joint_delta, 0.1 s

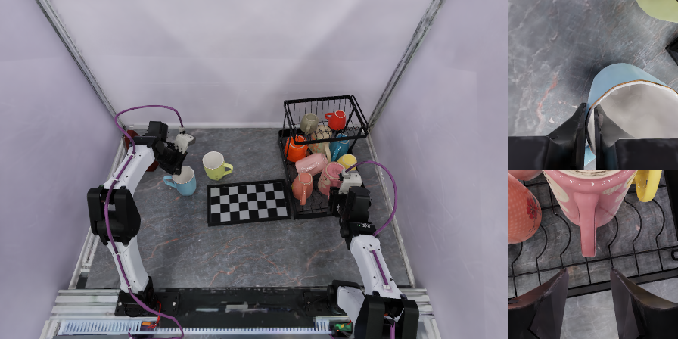R joints -7 63 33 -7 -3 -3, 317 -334 110, 80 -4 -59, -4 -100 1, 43. L joints -4 118 101 -52 14 31, 455 253 96, 33 -28 -90, -61 -79 2, 7. Camera -94 -40 981, 53 0 -85, 0 -100 0

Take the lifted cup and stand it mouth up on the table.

R500500503502499501499 L501482510498514482493
